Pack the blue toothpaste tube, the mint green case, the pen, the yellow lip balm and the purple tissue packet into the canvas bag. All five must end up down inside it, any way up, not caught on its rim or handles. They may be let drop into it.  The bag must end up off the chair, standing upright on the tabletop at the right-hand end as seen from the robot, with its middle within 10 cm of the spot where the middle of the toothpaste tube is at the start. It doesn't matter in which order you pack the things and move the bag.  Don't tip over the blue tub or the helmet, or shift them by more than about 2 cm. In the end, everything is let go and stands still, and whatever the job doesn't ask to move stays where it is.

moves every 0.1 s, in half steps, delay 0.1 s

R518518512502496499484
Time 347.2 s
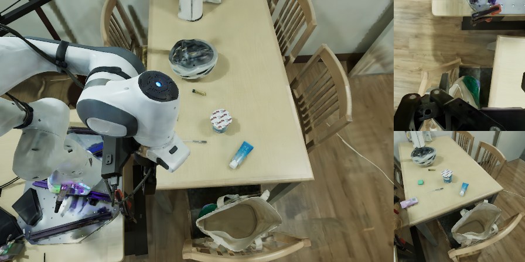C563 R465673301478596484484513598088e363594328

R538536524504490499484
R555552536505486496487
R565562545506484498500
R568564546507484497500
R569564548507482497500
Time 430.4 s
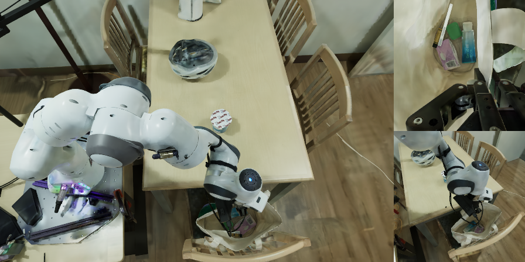C563 R540775303500600500473500596012e456629321

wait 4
R498454501
R498410501
R498366501
R492330501
R485354500
R476350499
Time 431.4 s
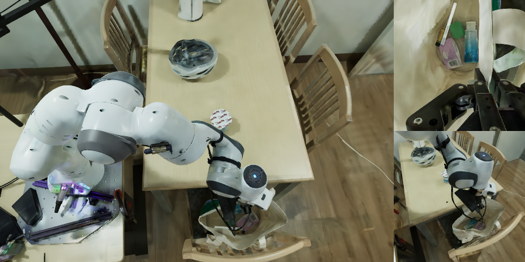C563 R543766303501600501473500596011e454625322

R469352497
R468342496498500505490
R469328493496500506490
R470320490495500504490
R470362489495500504490
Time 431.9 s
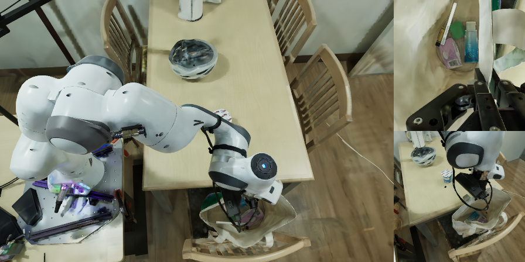C563 R543742304501600503472498596011e444614323

R473362487493500503490
R473362487493500505490
R475348486493500505490
R480330487493502503490
R482320488493502503490
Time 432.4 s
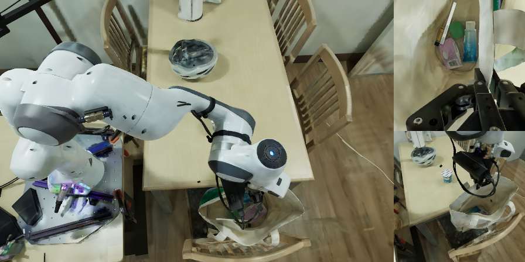C563 R542717305501600503472497596011e433605324

R483322500493502503490
R486328512493504503490
R491370538493504503490
R496408560491506504490
R499440574491506506490
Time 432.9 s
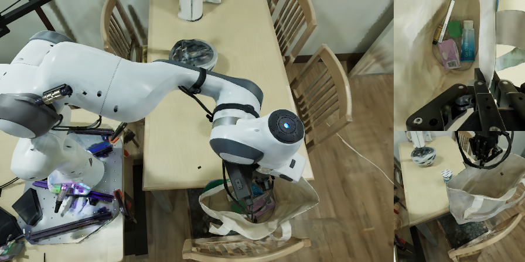C563 R543690309502600504470497595011e425600326

R502464579491506506490
R503472578491508504490
R507476572491508504490
R511478571491508504490
R513480570491508504490
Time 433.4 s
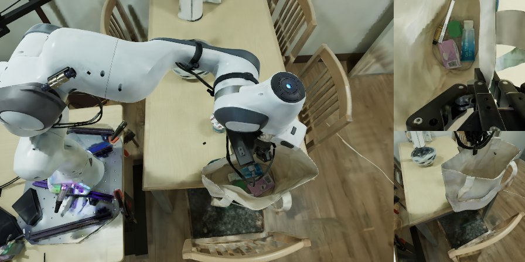C563 R544687328501600505470496595011e425600330

R515480569488508503490
R517482569488508503490
R518484571488506503490
R517486569490506502490
R514484540490508502490
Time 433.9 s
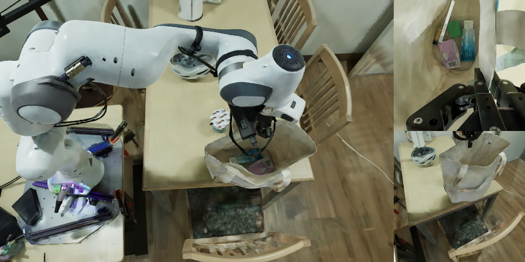C563 R547687346500600505470496595011e428601334

R511494528490508502490
R511502517490508502490
R510508513488508503490
R510508513489508500490
R511504511489506500490
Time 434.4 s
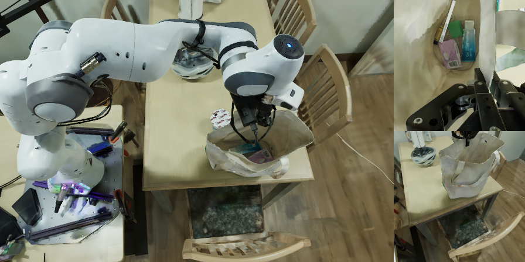C563 R549690355499600505470495595011e431603336

R511498506488506498490
R513492499490506497490
R510496492490508497490
R510502487490508497490
R509508486490506497490
